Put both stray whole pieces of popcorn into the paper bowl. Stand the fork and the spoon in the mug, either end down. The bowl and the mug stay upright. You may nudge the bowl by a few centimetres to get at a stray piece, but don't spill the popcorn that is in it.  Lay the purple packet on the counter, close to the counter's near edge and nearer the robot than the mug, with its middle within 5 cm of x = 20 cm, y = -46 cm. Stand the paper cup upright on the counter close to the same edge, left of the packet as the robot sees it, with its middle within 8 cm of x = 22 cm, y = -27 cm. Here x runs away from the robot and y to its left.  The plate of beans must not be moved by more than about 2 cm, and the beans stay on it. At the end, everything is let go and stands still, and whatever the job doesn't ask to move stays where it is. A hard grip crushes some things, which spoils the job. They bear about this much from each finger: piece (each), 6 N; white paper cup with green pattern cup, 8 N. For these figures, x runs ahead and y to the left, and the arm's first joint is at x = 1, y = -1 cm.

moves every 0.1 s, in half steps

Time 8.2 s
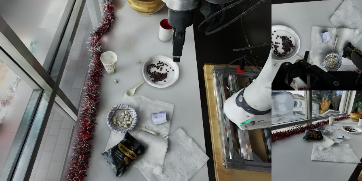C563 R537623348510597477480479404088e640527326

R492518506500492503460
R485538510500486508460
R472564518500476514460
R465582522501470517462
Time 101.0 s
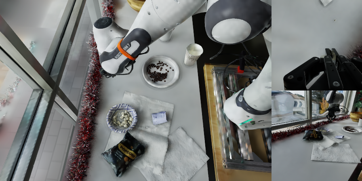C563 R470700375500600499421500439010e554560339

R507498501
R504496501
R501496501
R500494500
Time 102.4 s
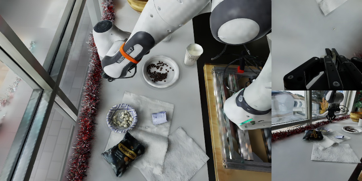C563 R473698369502600500426502433010e556558336

R519484413499472504500
R521484407499468504500
R518488426499474504500
R519490424499472504500
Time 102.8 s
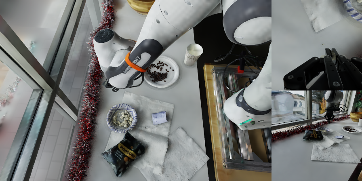C563 R475697356502600500436501423010e558553332

R517492423499470504500
R520494415499468504500
R515494429499474504500
R516496425499474504500
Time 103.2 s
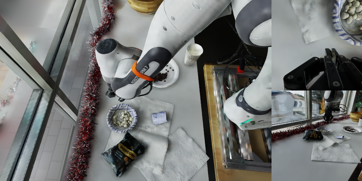C563 R479696344502600500447501415010e561550328

R515498423499472504500
R516500413499468504500
R512500429499474504500
R512502426499472504500
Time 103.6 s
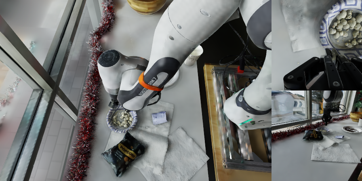C563 R482697332502600500459501409010e562549325

R512506423499472504500
R512510420499470504500
R508508433499476504500
R504516446499480504500
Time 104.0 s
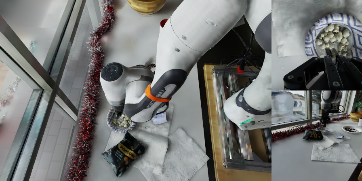C563 R484698322502600500470501405010e563548322

R500520459499482504500
R498524468499484504500
R495524473499488504500
R491530480499492504500
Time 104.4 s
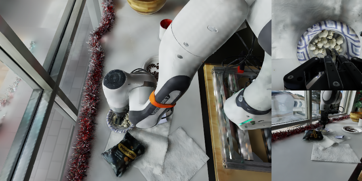C563 R487700317502600501477501403010e562548320

R487532485499494504500
R484534491499496504500
R483534492
R483534492
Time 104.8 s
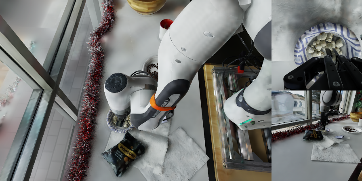C563 R487703316502600501478501402010e561550319

R481534491
R481528491497496503500
R478522491
R477518492
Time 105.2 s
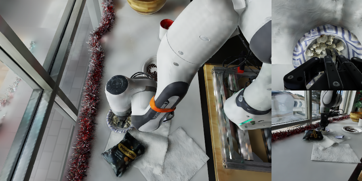C563 R488705315502600501479502402010e560551319

R474514492
R473514494
R473514494
R477514495
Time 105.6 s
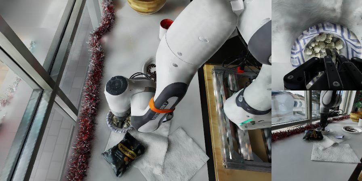C563 R487706315501600501480501402010e559552319

R483512498
R492508500
R496502502
hold
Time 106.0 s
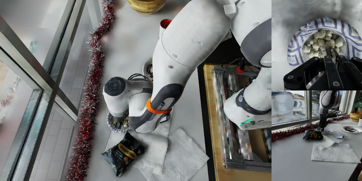C563 R485708315500600500480500402010e558554319

R503494500
R504494498
R504496498
R504496498
R504496498
R503496500
R503496500
R503496500
R503496500
R503496500
R504496501
R506496500
R506496500
R506498500
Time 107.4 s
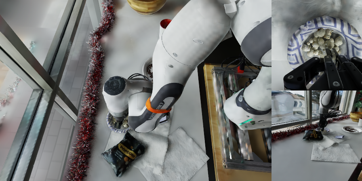C563 R484707315500600500480500402010e558553320

R506498500
R506500500
hold
hold
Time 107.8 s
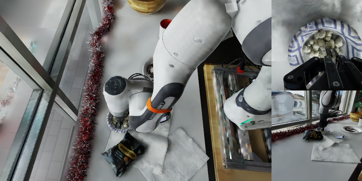C563 R485707315500600500480500402010e558553320

hold
hold
hold
R499500499500500500518
R499500499500500500518
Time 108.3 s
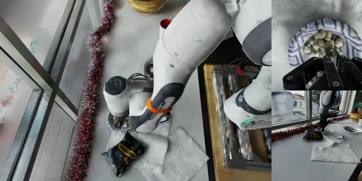C563 R485707315500600500480500402018e558553320

R499500499500500500515
R499500499500500500506
hold
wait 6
R500470503
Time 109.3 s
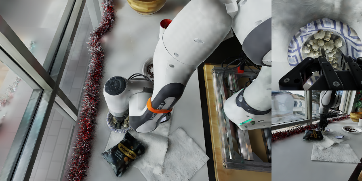C563 R485707314500600500480500402028e559552320

R501440501
R513400504500494500540
R526372505500488500540
R558384508500484500540
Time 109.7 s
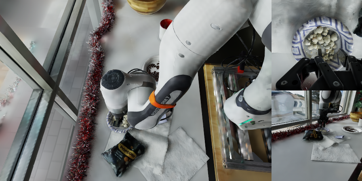C563 R485695314500600499483500401045e565546320

R585408512501482501540
R601438515501482501539
R611466516501482499529
R612480518501484501520
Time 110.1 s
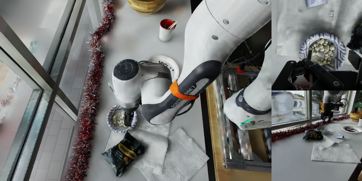C563 R498685315502600499491499400081e577537321

R607488518501484501511
R604496521502484504500
R601502521500482506500
R598504521502482507500
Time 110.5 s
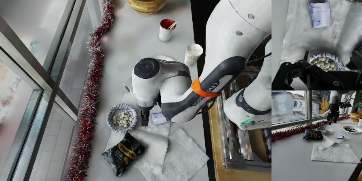C563 R513686317503600499499499400088e585532322

R591520520502482507500
R580528517502482507500
R566534515502482507500
R551532513500484506500
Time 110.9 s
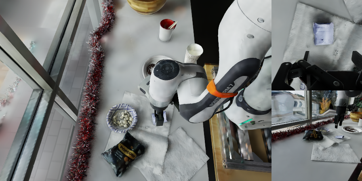C563 R526690318503600500507499400088e588531323

R533532512500488506500
R516532509500490506500
R504532507500492506500
R500532506502492504500
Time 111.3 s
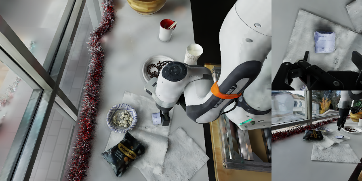C563 R531693319502600500511499401088e587531323

R499532504502494504500
R496530504502494504500
R497530506500494503500
R497528506500496503500
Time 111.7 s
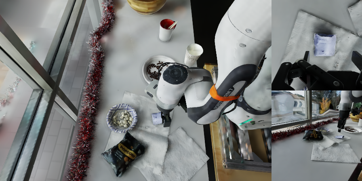C563 R532696319502600500513500401088e584533323

R495524506
R492518506
R489514506500496506500
R489510506500496506500
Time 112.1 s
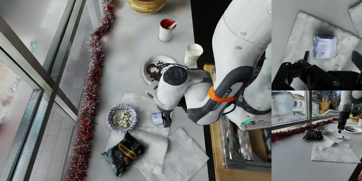C563 R532698319502600500514500401088e582534323

R489510506
R492508506
R496506504
R496504502
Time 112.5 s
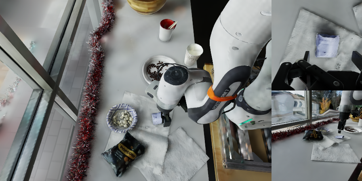C563 R531699320500600500515500401088e581535323

R496502499
R497500497
R496498496
R497498497
R497498497
R498498496
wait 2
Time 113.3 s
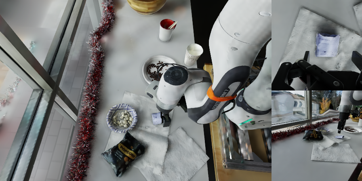C563 R531699320500600500515500401088e580535323

hold
hold
hold
hold
R500522500500506500500
